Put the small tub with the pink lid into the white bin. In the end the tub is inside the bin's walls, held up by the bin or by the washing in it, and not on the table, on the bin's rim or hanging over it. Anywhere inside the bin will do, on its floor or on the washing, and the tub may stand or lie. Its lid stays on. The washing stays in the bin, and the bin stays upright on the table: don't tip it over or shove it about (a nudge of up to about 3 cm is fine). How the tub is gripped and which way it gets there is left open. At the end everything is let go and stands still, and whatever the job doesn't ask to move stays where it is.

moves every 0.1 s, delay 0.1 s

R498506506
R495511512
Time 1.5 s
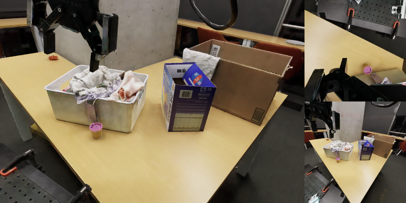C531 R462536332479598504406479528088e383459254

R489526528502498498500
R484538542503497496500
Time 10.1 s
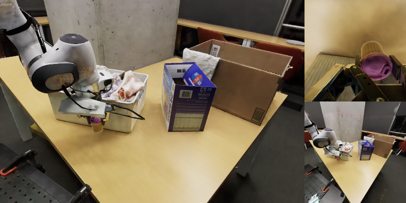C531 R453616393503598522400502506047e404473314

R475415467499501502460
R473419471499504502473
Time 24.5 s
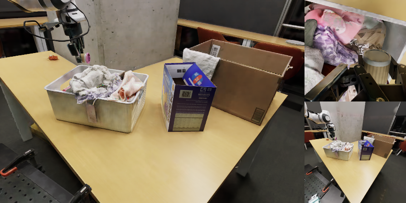C531 R421584464511599505497495600041e393504343

R502564508
R501562507
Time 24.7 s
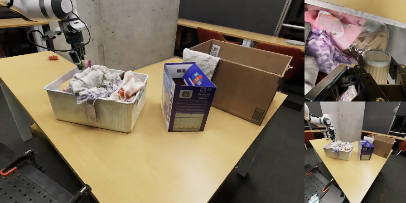C531 R421593465511599505497496600041e393507345

R501550506
R501540506
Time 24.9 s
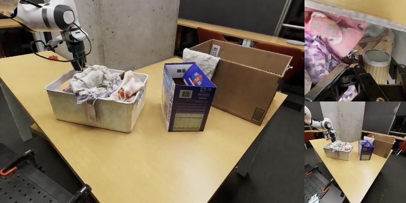C531 R421602465511599505497496600041e393511346

R500528506
R500521506
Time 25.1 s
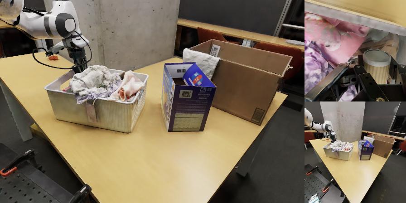C531 R421608465511599505496496600041e393513347

R500513506
R500508506
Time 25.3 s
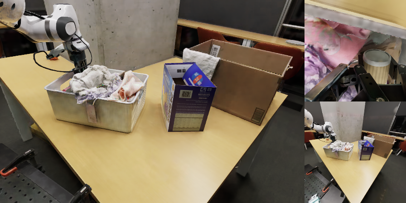C531 R421610465511599504496496600041e393515347

R501506506
R501505506
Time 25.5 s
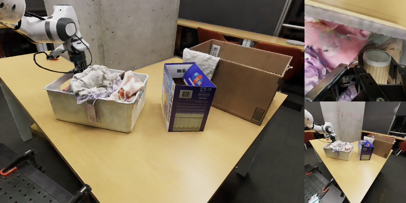C531 R421611465511599505496496600041e393515347

R501505506
R501504506
R501502505
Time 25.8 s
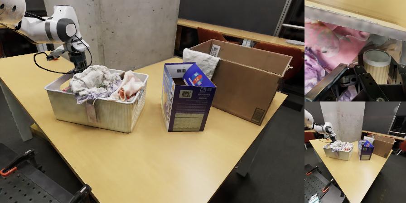C531 R421612465511599505497496600041e393516348

R501501503
hold
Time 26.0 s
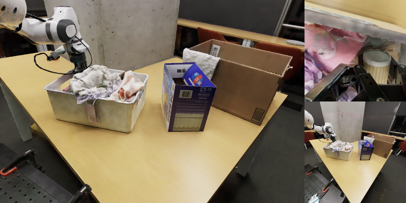C531 R421612466511599505497495600041e393517348

R502498499
R502498498
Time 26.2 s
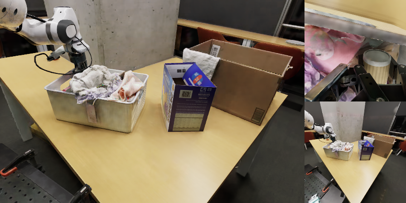C531 R421612467512599506497495600041e393518348

R502498497
R501499497
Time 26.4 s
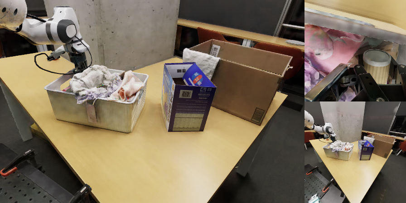C531 R421612467512599506497494600041e393518348

R501499497
R500499497
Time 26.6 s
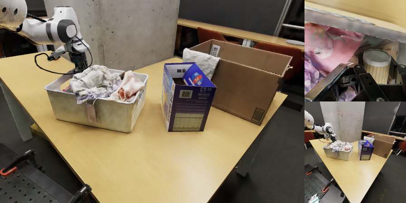C531 R422612467512599506498494600041e393518348

R499499497
R499499497
R499499497
R499499498499500500516
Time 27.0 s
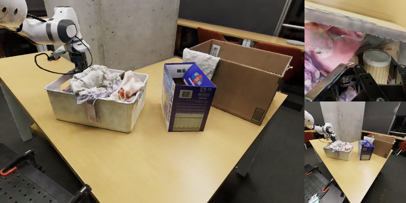C531 R422612467512599505498495600041e393518348

R499499498500500500516
R499499499500500500516
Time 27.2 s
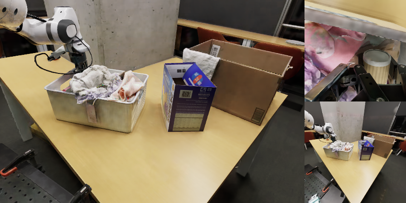C531 R422612467512599505498495600044e393518348

R499499499500500500509
hold
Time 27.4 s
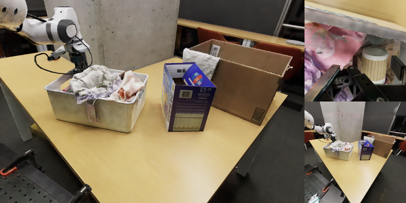C531 R422612467512599505498495600057e393518348

hold
hold
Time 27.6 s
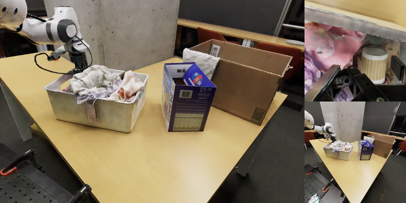C531 R421612467512599505498495600057e393518348

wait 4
R500493499
R500485499
R500468499
R500453498
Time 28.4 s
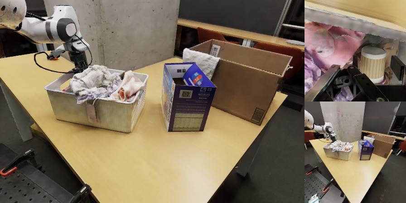C531 R421610467512599505498495600057e393517348

R500437498500500500531
R499426498500500500531
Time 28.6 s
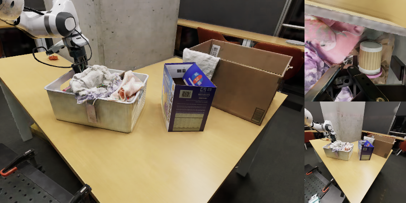C531 R421603467512599506498495600058e393514347

R499427498499499500529
R500431499499499500515
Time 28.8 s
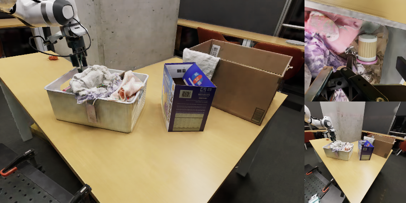C531 R421592466512599505499495600079e393509345

R501449502
R502465505
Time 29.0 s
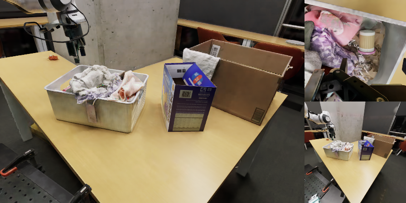C531 R421581465512599505499495600088e392505344

R502485506
R503497507
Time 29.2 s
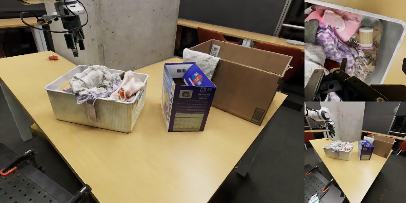C531 R420575465512599505499496600088e392504343

R503503506
R504504506
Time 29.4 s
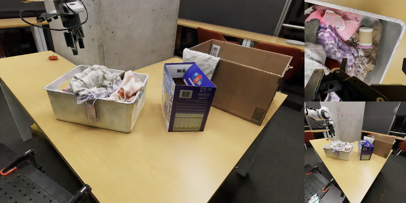C531 R420574465512599504499496600088e392504343

R504504507
R504504507
R503503507
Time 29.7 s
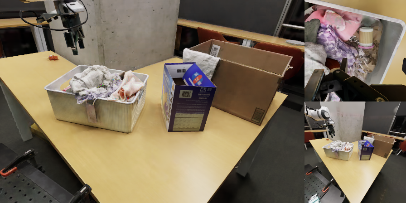C531 R420574465512599504499496600088e392504343

R503501507
R502499506
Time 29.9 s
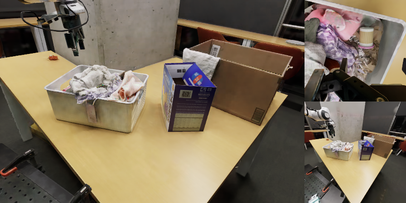C531 R421575465512599504498496600088e393506344

R502497504
R501496502
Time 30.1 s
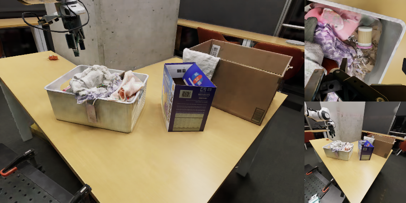C531 R421575466512599504498496600088e393507345

R500497500
R500498500
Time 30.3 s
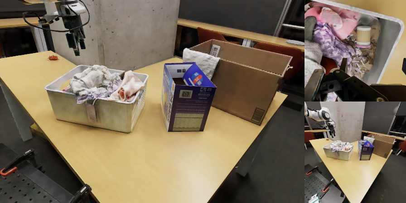C531 R421575467512599505497495600088e393507345

R499500499
hold
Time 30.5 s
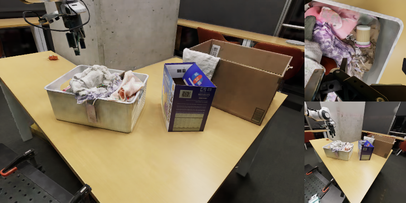C531 R421574467512599505497495600088e393507345

hold
hold
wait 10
